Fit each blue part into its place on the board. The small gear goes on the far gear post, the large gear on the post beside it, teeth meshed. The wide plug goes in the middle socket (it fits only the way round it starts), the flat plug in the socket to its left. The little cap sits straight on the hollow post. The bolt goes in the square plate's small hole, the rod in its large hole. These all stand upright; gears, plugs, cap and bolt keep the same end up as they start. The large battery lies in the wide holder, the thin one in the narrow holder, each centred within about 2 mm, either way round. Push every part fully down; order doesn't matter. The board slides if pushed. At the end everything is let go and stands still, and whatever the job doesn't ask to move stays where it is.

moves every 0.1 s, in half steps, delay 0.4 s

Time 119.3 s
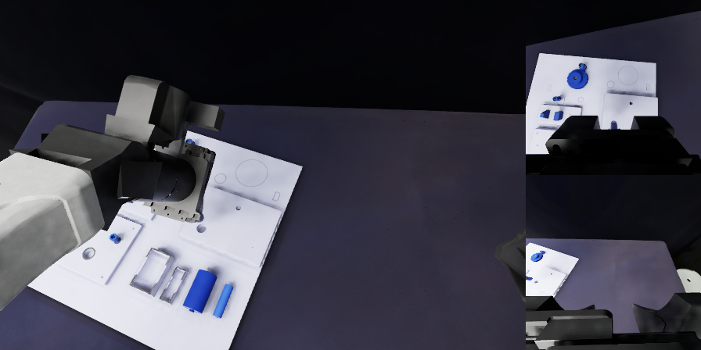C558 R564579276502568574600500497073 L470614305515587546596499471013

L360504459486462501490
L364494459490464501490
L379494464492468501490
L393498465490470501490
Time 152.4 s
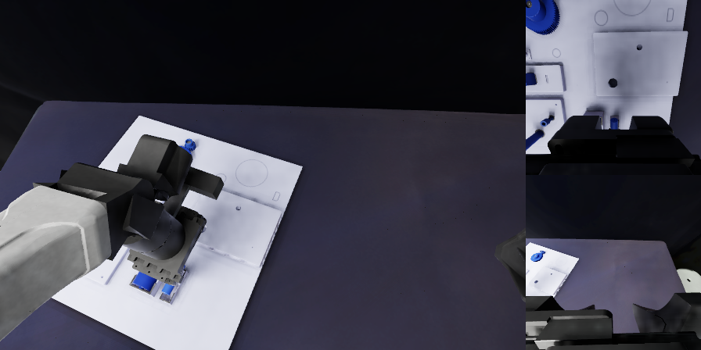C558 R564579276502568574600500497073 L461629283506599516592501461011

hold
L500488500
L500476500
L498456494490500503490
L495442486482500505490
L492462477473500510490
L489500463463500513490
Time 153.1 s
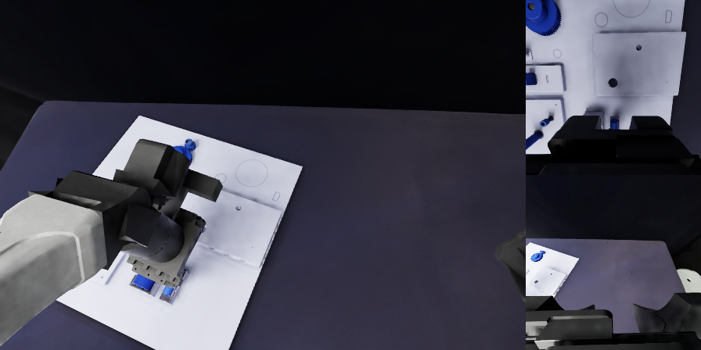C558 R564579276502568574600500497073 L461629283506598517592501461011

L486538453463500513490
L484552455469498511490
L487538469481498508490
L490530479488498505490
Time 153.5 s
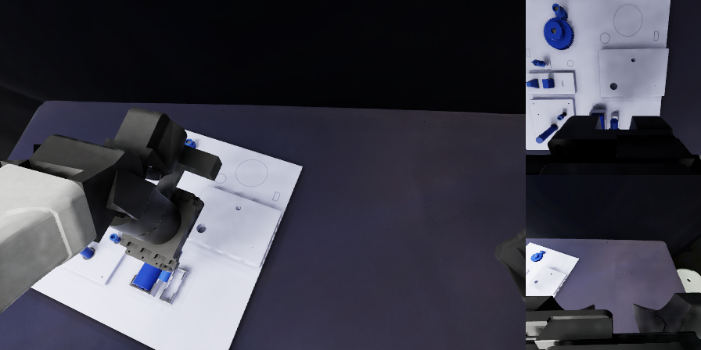C558 R564579276502568574600500497073 L462620285505599514592501461011

L492526481490498505490
L493524483490498505490
L495522486492500505490
L495520488492498503490
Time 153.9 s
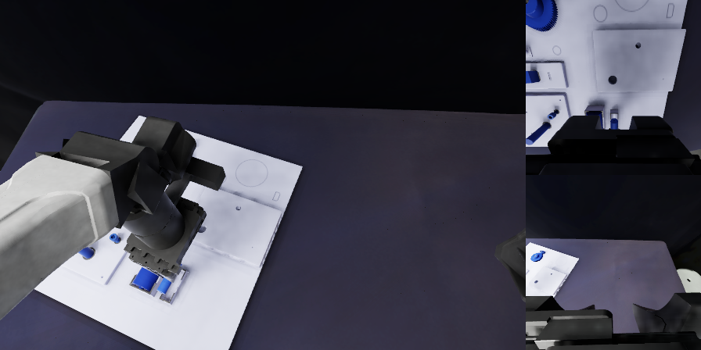C558 R564579276502568574600500497073 L461624282502600505592500461011

L495520488492498503490
L495520488492498503490
L495518488494500502490
L497510492
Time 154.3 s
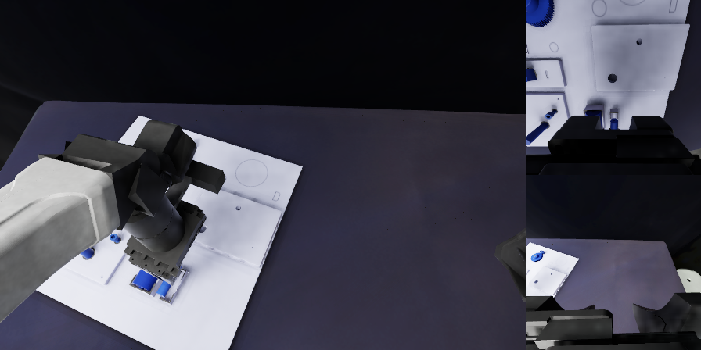C558 R564579276502568574600500497073 L461625281502600504592500461011

L498502496
hold
hold
L500498500492500505490
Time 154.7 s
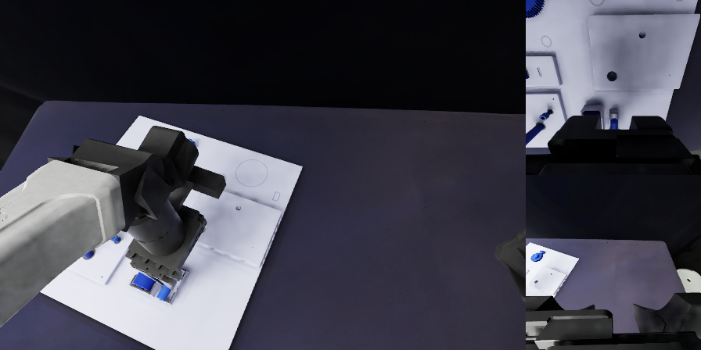C558 R564579276502568574600500497073 L460628279501600500592499461011

L500498500483500507490
L498496500475500512490
L498492498471500512490
L495486490479500512490
L495484486487500507490
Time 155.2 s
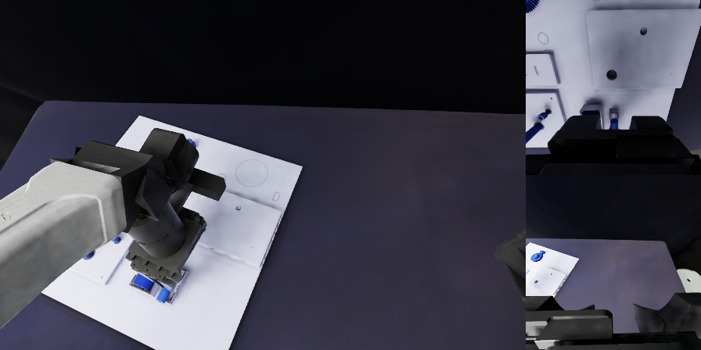C558 R564579276502568574600500497073 L460628279500600497592499461011

L495484486493500507490
L497486492
L500488498
L502488502
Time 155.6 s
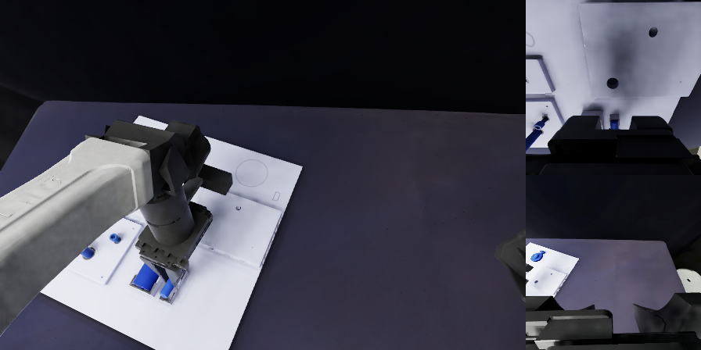C558 R564579276502568574600500497073 L460629281496599487592498461011

L502492504
L502496502
hold
hold
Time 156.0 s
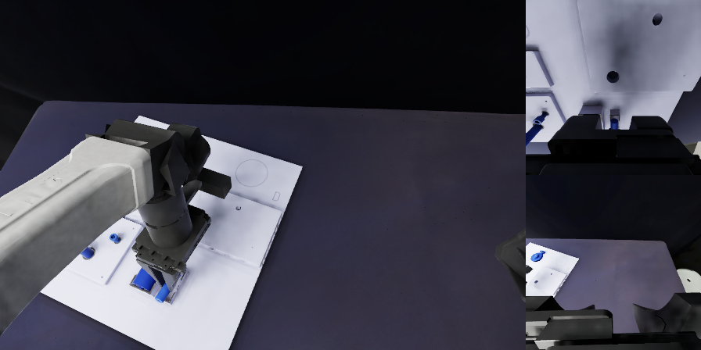C558 R564579276502568574600500497073 L460628279495599485592499461011

hold
hold
hold
hold
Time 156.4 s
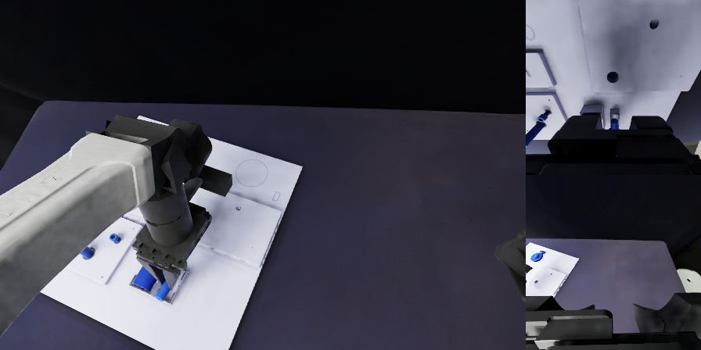C558 R564579276502568574600500497073 L460627280494599485592500461011

L502498502515498493490
L504498500529496488490
L504496498527496488490
L507482509525498488490
L510482521519498490490
L507490515513498493490
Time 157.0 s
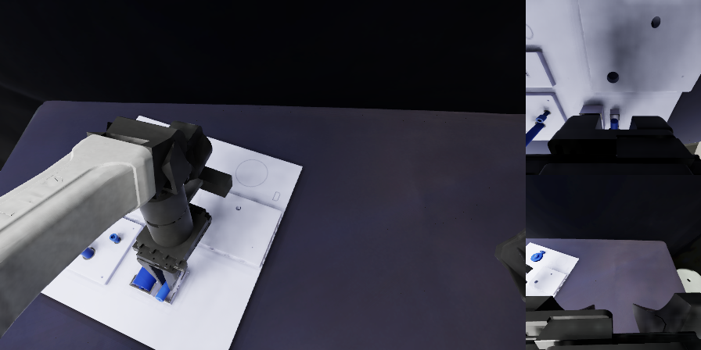C558 R564579276502568574600500497073 L459630278495599487592500461011

L502490506508500495490
L502490502506500496490
L502488500506500496490
L500490500
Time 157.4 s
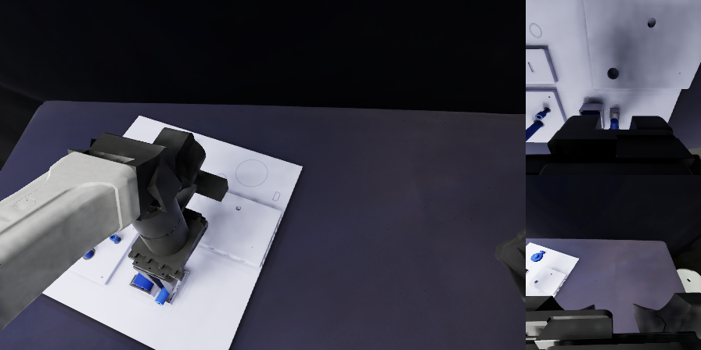C558 R564579276502568574600500497073 L460628279497600494593501462011

L500492500
hold
hold
L500504498
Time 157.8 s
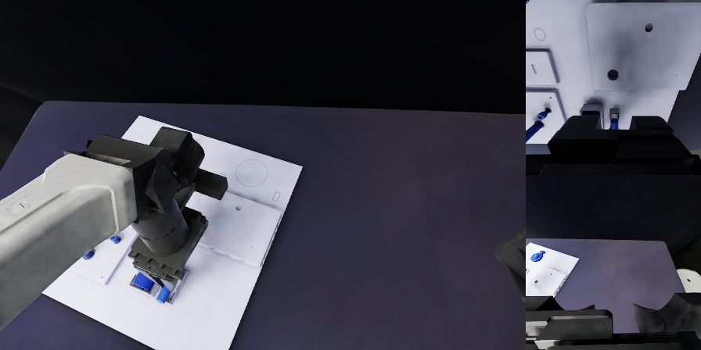C558 R564579276502568574600500497073 L460628279498600496593500462011

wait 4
L498506500496500502490
L496512500492500503490
L498514500492500503490
L498516502492502503490
L500516506494502502490
L501514510
L503512514
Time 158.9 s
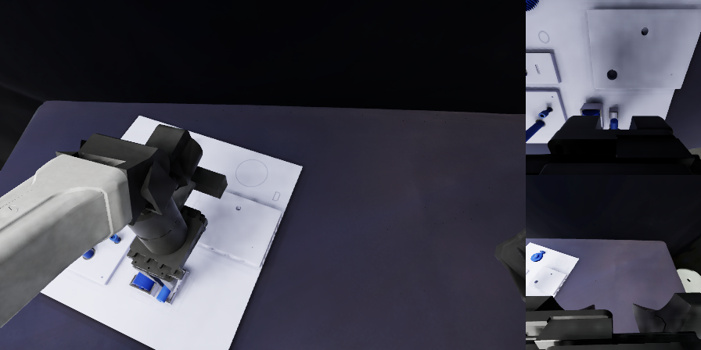C558 R564579276502568574600500497073 L460627279499600497593500462011

L503510518
L505510518
L505510516
L503514510500502500490
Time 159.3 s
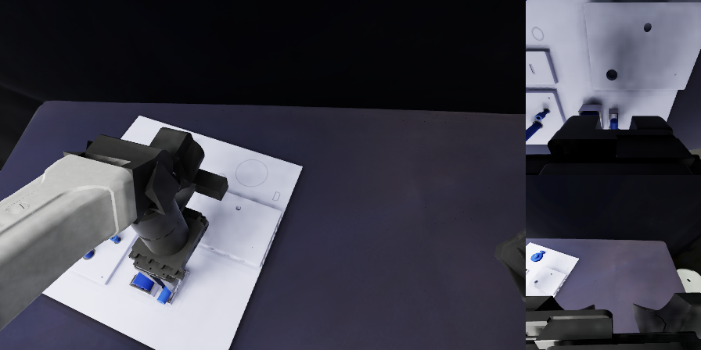C558 R564579276502568574600500497073 L460628279499600496593500462011

L500516504502500498490
L498518502510500495490
L500518502517500493490
L502512504521500490490
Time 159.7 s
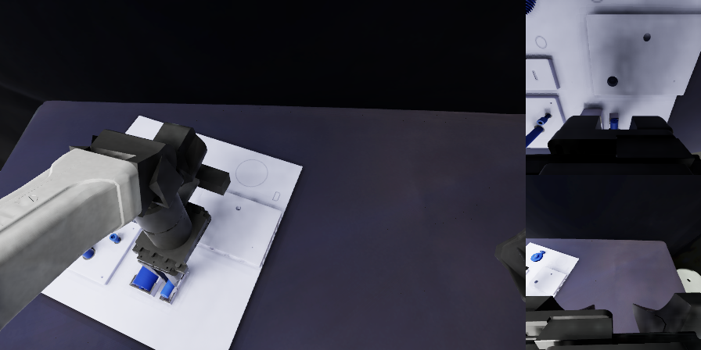C558 R564579276502568574600500497073 L461629281499600497593500462011

L502512506519502490490
L502518504511502493490
L502524502506500496490
L502526502
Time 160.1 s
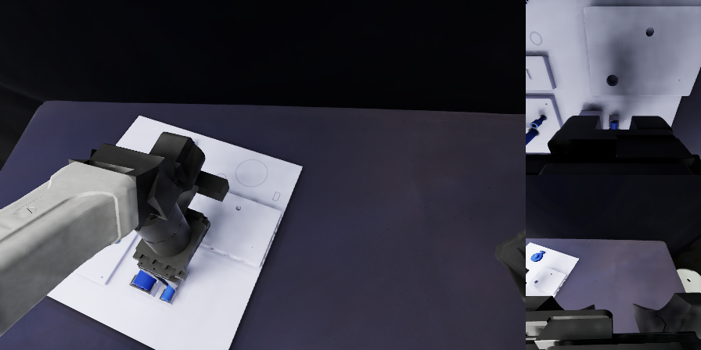C558 R564579276502568574600500497073 L461631281501600503593500462011

L502526502
L500500500500500500490
hold
hold
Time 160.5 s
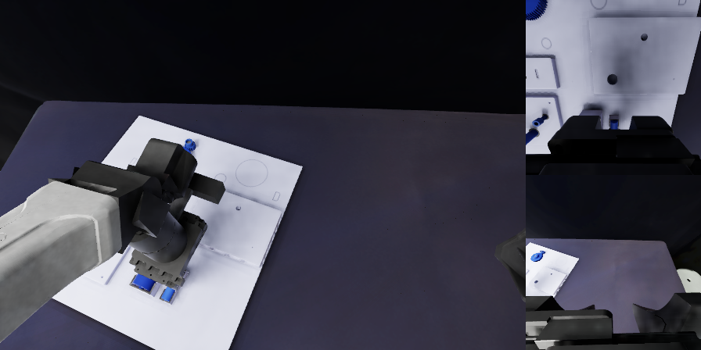C558 R564579276502568574600500497073 L461631281503600509592500462011

hold
L500502500500500500514
L500502500500500500508
L500500500500500500507
L500502500500500500495
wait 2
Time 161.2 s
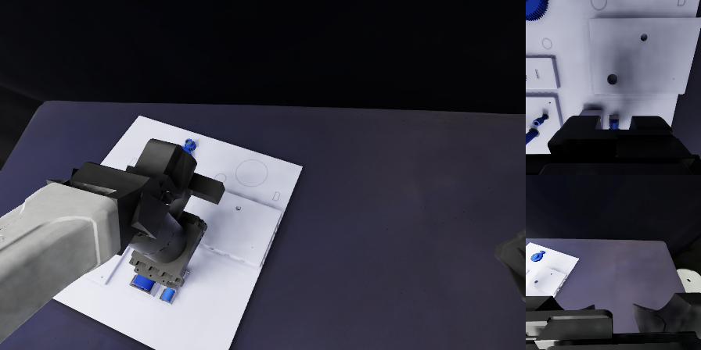C558 R564579276502568574600500497073 L460631281503600509592501462024

hold
L500476506508500497500
L503452510516500495500
L505414516527500492500
L506384522539500489500
L497366512545496486500
L488364497547492486500
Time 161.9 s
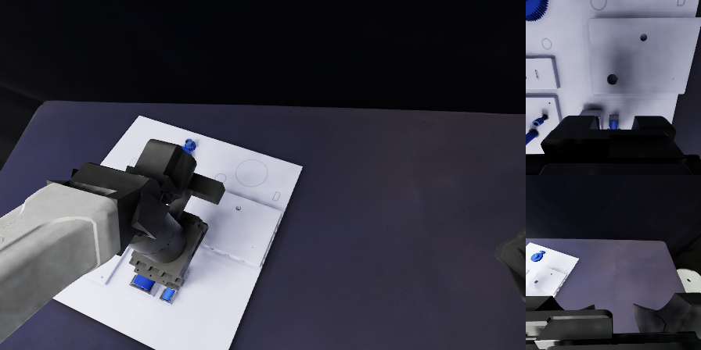C558 R564579276502568574600500497073 L461630281504599510592500462017

L467378469547482486500
L452390452545474484500
L445408440543470484500
L447418442543468482500
